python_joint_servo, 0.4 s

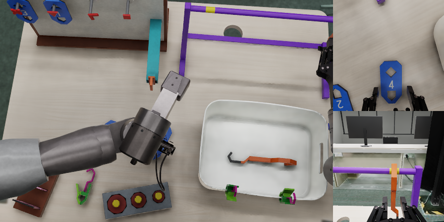R joints 12 55 -57 -86 44 -35 -34, 520 -319 200, 100 4 0, 4 -100 0, 25. L joints -39 26 80 -96 -112 41 70, 324 47 33, 16 -8 -98, -39 -92 1, 54. Camera 124 9 975, 28 2 -96, 7 -100 0
right.servo_j([0.213, 0.957, -0.989, -1.509, 0.773, -0.615, -0.593])
right.gripper.move(0.025)
left.servo_j([-0.679, 0.450, 1.397, -1.680, -1.960, 0.718, 1.220])
left.gripper.move(0.054)

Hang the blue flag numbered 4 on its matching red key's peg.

right.servo_j([0.177, 0.990, -0.992, -1.554, 0.755, -0.631, -0.626])
left.servo_j([-0.702, 0.437, 1.444, -1.632, -1.934, 0.698, 1.166])
left.gripper.move(0.055)
